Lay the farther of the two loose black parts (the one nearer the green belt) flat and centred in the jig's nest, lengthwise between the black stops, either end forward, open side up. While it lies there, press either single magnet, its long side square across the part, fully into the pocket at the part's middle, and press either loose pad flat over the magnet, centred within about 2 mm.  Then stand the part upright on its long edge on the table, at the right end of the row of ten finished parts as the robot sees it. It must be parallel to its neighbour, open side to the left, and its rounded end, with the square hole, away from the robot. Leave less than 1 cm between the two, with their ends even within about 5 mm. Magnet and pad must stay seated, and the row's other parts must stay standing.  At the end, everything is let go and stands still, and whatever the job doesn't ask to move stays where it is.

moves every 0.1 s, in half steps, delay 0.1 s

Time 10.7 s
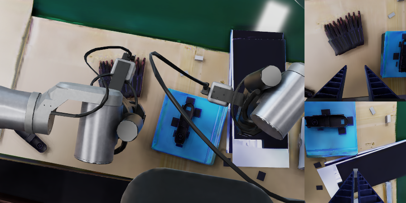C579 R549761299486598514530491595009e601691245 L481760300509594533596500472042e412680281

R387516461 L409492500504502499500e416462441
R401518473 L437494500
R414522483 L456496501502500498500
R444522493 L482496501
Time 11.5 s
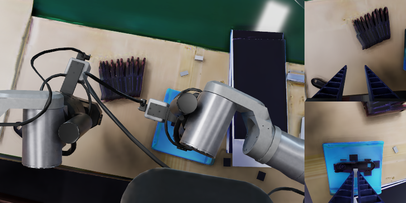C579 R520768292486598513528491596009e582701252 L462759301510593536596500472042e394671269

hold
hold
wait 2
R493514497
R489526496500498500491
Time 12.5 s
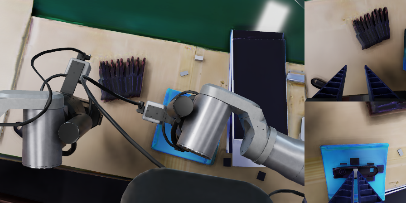C579 R519772292486598513528491596009e581701252 L462759301511593536596500472042e395671269

R500504500
R500502498
R498502498500500500514
R498502498500500500508
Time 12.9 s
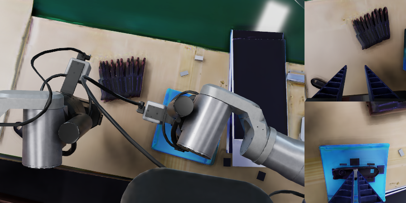C579 R519773292486598513528491596009e581701252 L462759301511593536596500472042e395671269

hold
hold
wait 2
R502494498
R501486496
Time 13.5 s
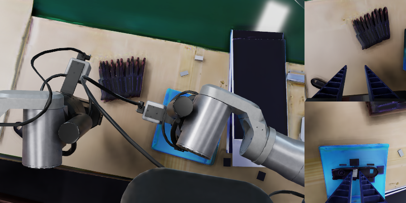C579 R519773292486598514527491596017e581701252 L462759301511593536596500472042e395671269

R502488500
R501490508e506488511
R501492508502500500483e504488512
R502494510502498500483
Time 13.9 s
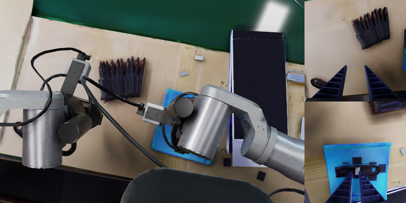C579 R519772291485598512528492596017e582700252 L462759301511593536596500472042e395671269

R499496506502500500496
R501496508
R501496504
R499496504
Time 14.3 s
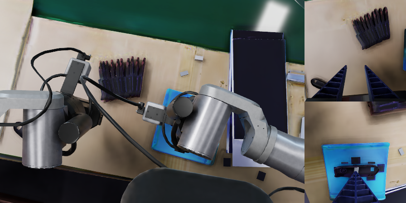C579 R519772291486598513528492596000e582700253 L462759301511593536596500472042e395671269

R500502502
R500510502
R500512502
R500510498
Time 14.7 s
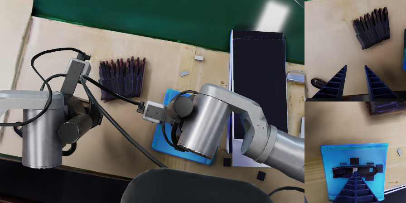C579 R519772292486598513528491596000e582700253 L462759301511593536596500472042e395671269

R500508498
R500506500
hold
hold
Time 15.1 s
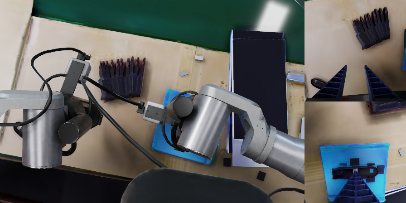C579 R519773292486598513527491596000e582700253 L462759301511593536596500472042e395671269

R502486498500502500500
R504468497500506500500
R517462491498524500524
R532466483494540501524
R550484468492552501516
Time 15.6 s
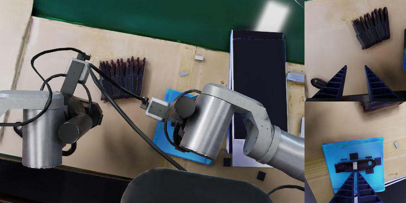C579 R522768290488598513540493591015e584699252 L462759301511593536596500472042e395671269

R562498460492560501500e546496468
R570504454492560499500e551492466
R568502457492560499500
R568502455492562499500
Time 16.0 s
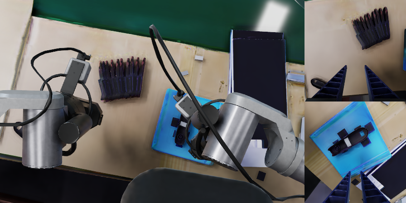C579 R535767282493599512576498565023e592699245 L462759301511593536596500472042e395671269

R570502454492562499500
R570504454492562501500e553480453
R570504454492562501500e556470455
R570504456492560499500
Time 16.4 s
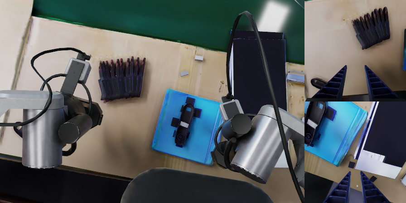C579 R548768274497600508596501528023e601698236 L462759301511593536596500472042e395671269

R564508457490562500500
R553518465492554501500
R544526473494546501500e524484462
R531524479494534499500e517486479
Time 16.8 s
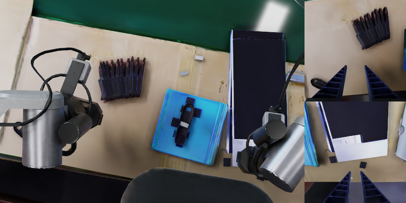C579 R562770265499600502598501480023e608695224 L462759301511593536596500472042e395671269

R520520487496522499500
R507510493498512500500
R504502499
hold
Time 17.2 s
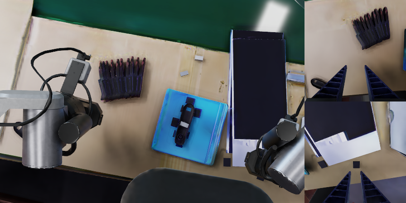C579 R566774262500600500594500466023e610694221 L462759301511593536596500472042e395671269

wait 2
R504510501
R507520503
R502524498
R499524496500502500500
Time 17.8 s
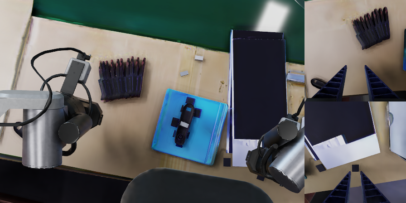C579 R567776263500600500594500466023e610694220 L462759301511593536596500472042e395671269

R497520496
R500516498
R498512498
R498510498
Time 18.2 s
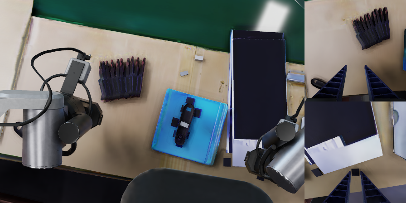C579 R567780263500600500594500465023e609695220 L462759301511593536596500472042e395671269

R497506496
hold
R500502498500500500486
R500502498500500500486
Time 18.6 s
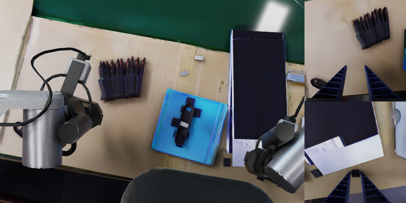C579 R567780263500600500594500465021e609696220 L462759301511593536596500472042e395671269

R498502498498500502491
R497502496498500502494
R498502498500500500494
R498502498500500500494
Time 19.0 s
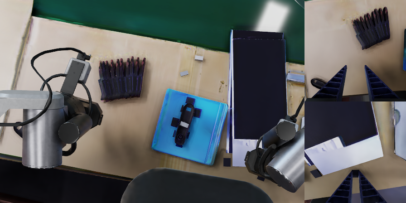C579 R567780263500600500594500465015e609695220 L462759301511593536596500472042e395671269

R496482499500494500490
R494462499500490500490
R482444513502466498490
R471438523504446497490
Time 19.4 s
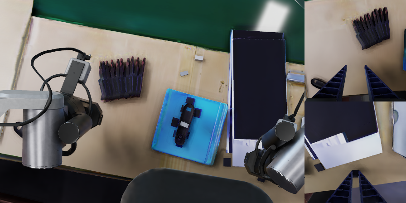C579 R566777263500600499595500468015e610694221 L462759301511593536596500472042e395671269

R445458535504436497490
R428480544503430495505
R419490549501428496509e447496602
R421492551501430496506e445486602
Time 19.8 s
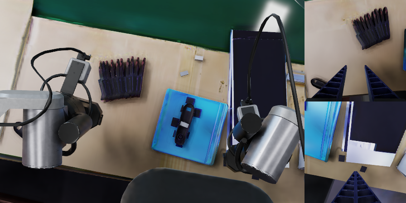C579 R553768270502600502598498521004e604694236 L462759301511593536596500472042e395671269

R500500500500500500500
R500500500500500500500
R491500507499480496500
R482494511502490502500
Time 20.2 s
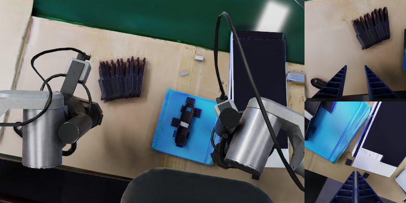C579 R550768273503600502593496536007e601693244 L462759301511593536596500472042e395671269

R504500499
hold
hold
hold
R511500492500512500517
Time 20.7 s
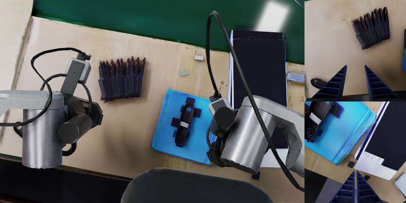C579 R547767275502600503592496540007e599693245 L462759301511593536596500472042e395671269

R524502484498524500517
R544504471498542502509
R557504461499556504500e554474445
R556516459498558502500e550474443
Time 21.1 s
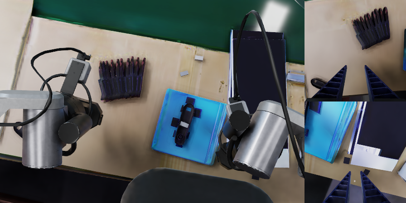C579 R552768271502600502597498522023e603692240 L462759301511593536596500472042e395671269

R549524466498556502500
R534526472496542503500
R524522484498528500500
R511512494500514500500
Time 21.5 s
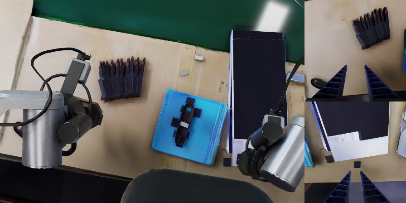C579 R562772264500600500599500483023e611689229 L462759301511593536596500472042e395671269

R506504499
hold
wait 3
R500508502500498500500
R500518502502494500500
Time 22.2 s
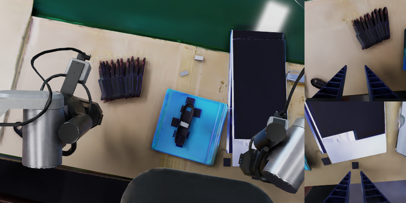C579 R563774263500600500597500478023e612689228 L462759301511593536596500472042e395671269

R500524500
R499526496
R499520496
R499516496
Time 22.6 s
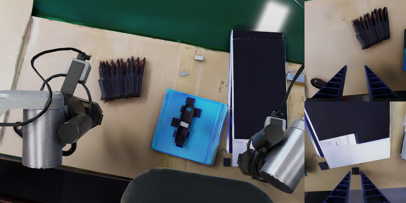C579 R563778264500600501598500480023e611690227 L462759301511593536596500472042e395671269

R500512498
R500510498
R500506498
R499502496
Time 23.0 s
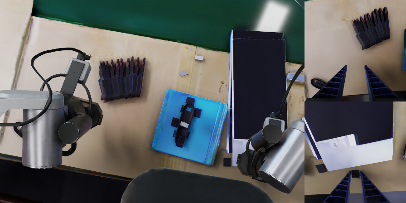C579 R563780264500600501598500480023e610691227 L462759301511593536596500472042e395671269

R499502496
R499502496
R499502496
R499502496
R499502496
R499502496
R499502496
R499502496
R499502496
R499502496
R499502496
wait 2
R499502496498500500486
R499502496498500500486
R500502498500500502491
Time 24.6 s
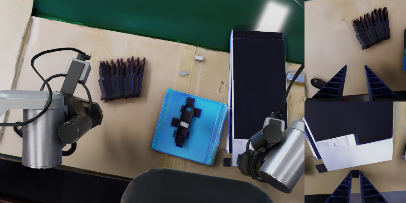C579 R563780264500600501598500480017e610691227 L462759301511593536596500472042e395671269

R500502498500500502494
R498502498500500500494
R500502498498500500494
R498484498500496500490
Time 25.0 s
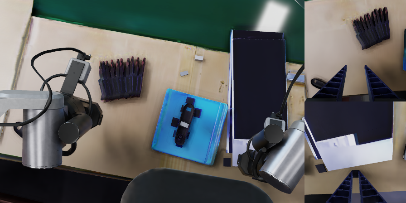C579 R563780264500600501598500480015e610691227 L462759301511593536596500472042e395671269

R496464501500492500490
R483446511502472498504
R475440520504452497500
R450456532502440498490
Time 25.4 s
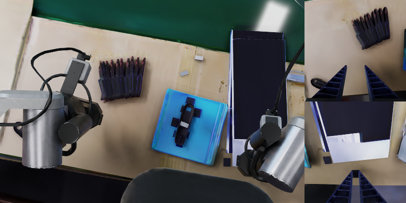C579 R562772265501600501600499494015e610689231 L462759301511593536596500472042e395671269

R434474543503436495490
R423486549503436495504
R425494550503434495500
R425496552503434495490
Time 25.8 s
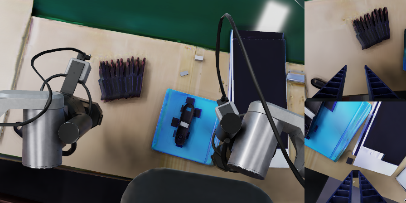C579 R547767273502600503591497541015e600690246 L462759301511593536596500472042e395671269

R425494552503436495490
R425494552503436495504e429474574
R425496550503436495500e428468568
R437500549503442493490
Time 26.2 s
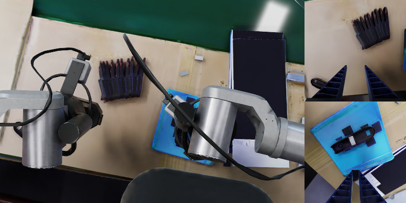C579 R533767282502600506565494576015e588689259 L462759301511593536596500472042e395671269

R443506539501450496490
R462508528502466498504
R475508518502478498500
R489504510502490498490
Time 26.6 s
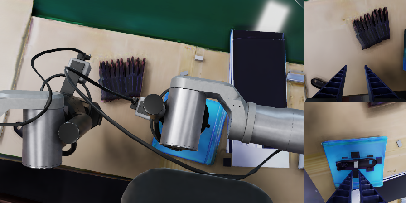C579 R520768291502600508531491595015e576686267 L462759301511593536596500472042e395671269

R497500505
R502500502500500500504
hold
R502500500500500498490
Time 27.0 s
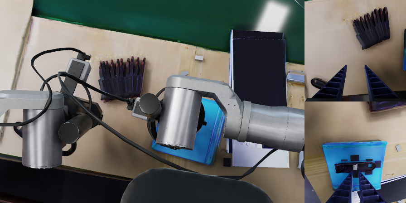C579 R519768292502600509528491595015e574686268 L462759301511593536596500472042e395671269

hold
R500500500500500500504
hold
R500500500500500500490
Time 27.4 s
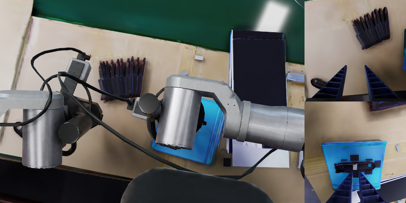C579 R519768292502600509528491595015e574686268 L462759301511593536596500472042e395671269

hold
R500500500500500500504
R498510500
R494520499500498500490
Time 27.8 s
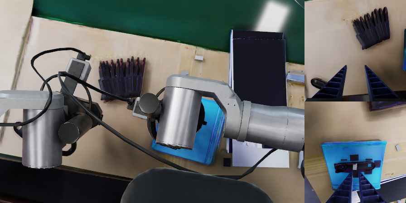C579 R519768292502600509528491595015e574686268 L462759301511593536596500472042e395671269

R496522499
R500516500500500500504
R500510502
R500508500500500500490
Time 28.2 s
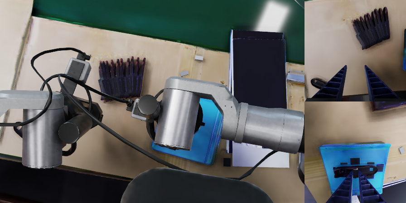C579 R519771292502600509528491596015e573687267 L462759301511593536596500472042e395671269

R500506500
R500504500500500500504
R498502500500500500514
R500500500500500500508
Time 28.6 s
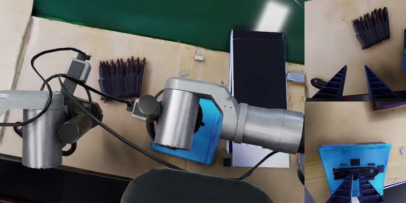C579 R519772292502600509528491596017e573687267 L462759301511593536596500472042e395671269

hold
hold
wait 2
R502492498
R506484497
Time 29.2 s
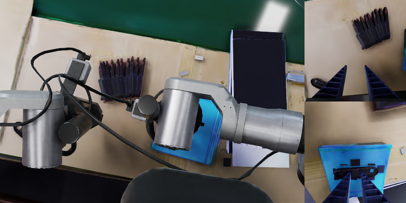C579 R519772292502600509528491596024e573687267 L462759301511593536596500472042e395671269

R504488499
R500494502
R498496500500500500484
R498496500500500500484
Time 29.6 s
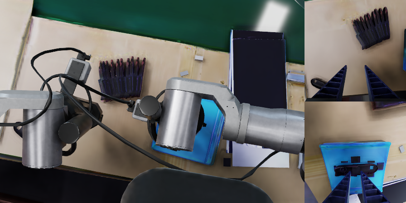C579 R519771291502600509528491596019e574687267 L462759301511593536596500472042e395671269

R498498500500500500492
hold
hold
hold
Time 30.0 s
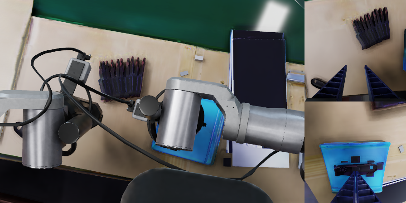C579 R519771292502600509528491596004e574687267 L462759301511593536596500472042e395671269

hold
R500504500
R500510502
R500512502
R502510500
R502508500
R502506500
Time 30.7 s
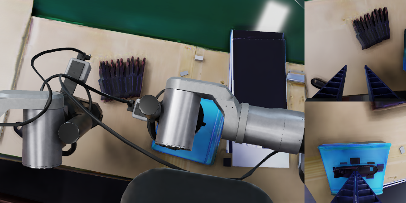C579 R519772292502600509528491596004e573687267 L462759301511593536596500472042e395671269

R500504498
hold
R504486497500504502500
R506468499499508504500
R516460499499524516523
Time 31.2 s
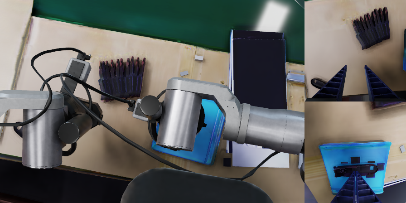C579 R519771292502600509529491595004e574687267 L462759301511593536596500472042e395671269

R524458500500538528523
R538462498499548535513 L520502497
R540462500500554536500 L541504493
R549464502498554537500 L575506490
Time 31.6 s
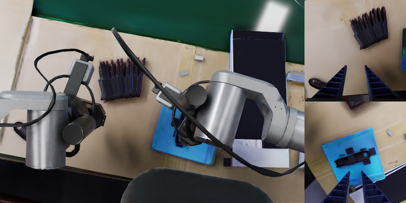C579 R524763292486599510554499584026e589685261 L464759300511593536596500472042e396672270

R547464503498554539500 L597508487
R551464504500556538500 L617510483
R551464502500556538500 L623512482e624578529
R551466504498556537500e556486396 L627512482e633566519
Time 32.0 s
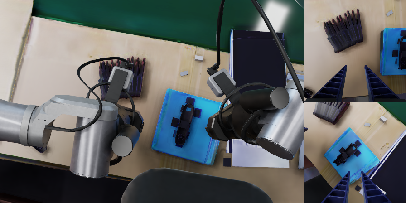C579 R535756293465592519581520556026e609682243 L483761297511593535596500472042e413686278

R551466504498554537500e544484396 L627512482
R553464504500556536500 L611516486
R555466503500556536500 L597522489
R547470501499548533500 L566522496
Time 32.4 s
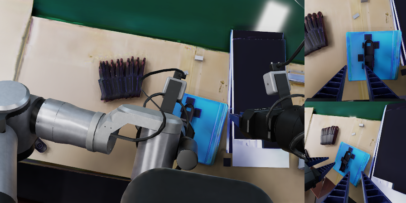C579 R547747294451578539587548514026e619676219 L513764292512593535596499471042e441697281

R543476501498542529500 L542520497
R528482500499530520500 L518512501
R522490499498520512500 L504504501e512482514
R510492500499508506500 Le506482515
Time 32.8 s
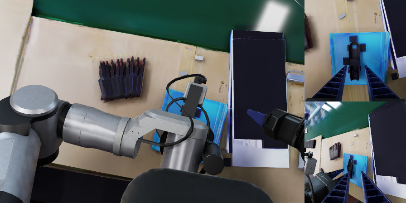C579 R554742295450569552577563491026e622670207 L521767291511593535596499472042e450699280

R504498499 L497498505
hold
hold
L498510500
L494520499
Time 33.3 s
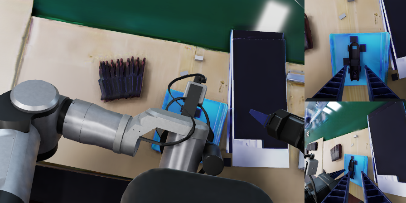C579 R555742294449568553576565489026e623669206 L520767291511593536596500472042e451697281

L493528497
L496528499
L498522498
L500516498e507494503
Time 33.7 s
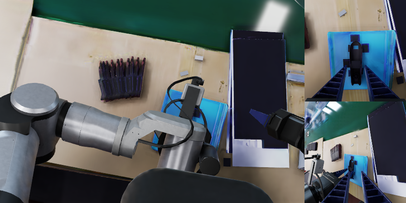C579 R555742294450568553576564489026e623669206 L520772291511593536596500472042e450698280

L500512500e507492507
L500508502
L498504500
hold
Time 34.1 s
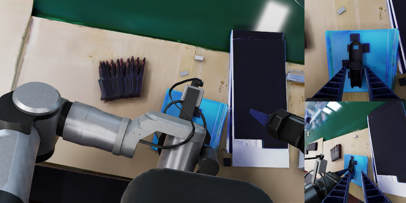C579 R555742294450568553576564489026e623669206 L520774291511593536596500471042e450698281

L500500498500498500474
L500500500500498500474
L500500500500500500485
L500500500500500500489
